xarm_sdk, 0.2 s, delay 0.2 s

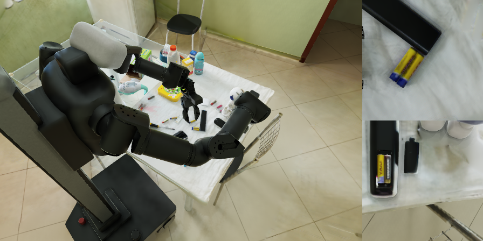R 573 -329 106, 31 6 -95, 12 -99 -2, 47. L 484 -82 16, -10 -34 -93, -96 28 0, 42. Camera -128 -625 1090, 42 44 -80, 73 -68 1
right.set_servo_cartesian([572.8, -329.0, 105.7, -178.7, -18.3, 6.6])
right.set_gripper_position(429)
left.set_servo_cartesian([483.5, -81.8, 15.6, 179.9, -20.8, -106.3])
left.set_gripper_position(385)

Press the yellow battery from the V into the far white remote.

right.set_servo_cartesian([573.0, -329.0, 106.0, -178.6, -18.3, 6.6])
right.set_gripper_position(435)
left.set_servo_cartesian([496.2, -64.7, 51.0, 180.4, -21.2, -102.0])
left.set_gripper_position(0)
